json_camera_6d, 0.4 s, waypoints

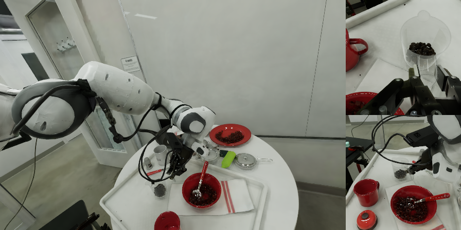R -12 273 641, -49 86 15, -28 -32 90, 26. Camera 594, -24 -89 -39
{"arm": {"position": [-0.012, 0.273, 0.641], "rotation": [-0.828, -0.396, -0.397, -0.281, -0.320, 0.905], "gripper": 0.026}}

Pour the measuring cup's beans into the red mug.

{"arm": {"position": [-0.033, 0.218, 0.534], "rotation": [-0.909, -0.390, -0.145, -0.015, -0.318, 0.948], "gripper": 0.000}}
